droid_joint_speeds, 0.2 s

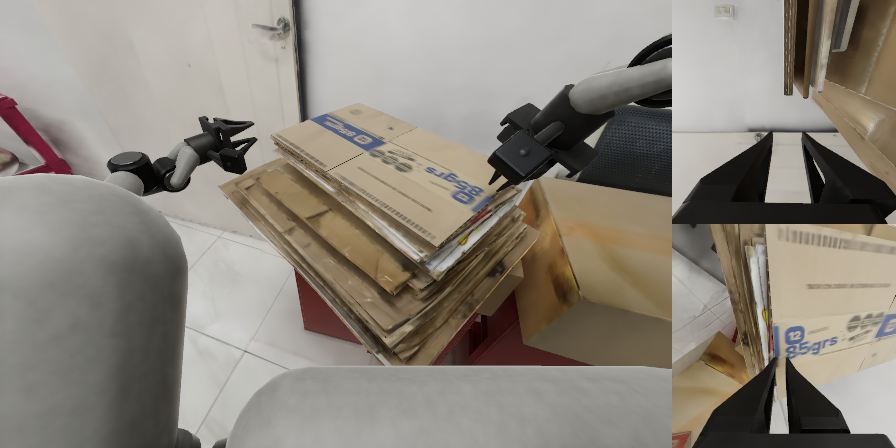R joints -95 86 -80 -126 4 -9 -65, 393 -184 202, 23 19 -95, 74 60 30, 11. L joints -29 41 -8 -70 -45 -56 3, 650 253 150, 69 -72 -1, -1 1 -100, 35. Torso joints 472. Base. Camera 64 60 439, 71 -1 -70, 0 -100 1

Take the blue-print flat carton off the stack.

[0.07, -0.28, -0.01, 0.07, -0.10, 0.25, -0.29, 0.87, 0.00, 0.00, 0.01, -0.01, 0.00, 0.00, -0.01, 0.61, 0.000, 0.000, 0.000, 0.00]
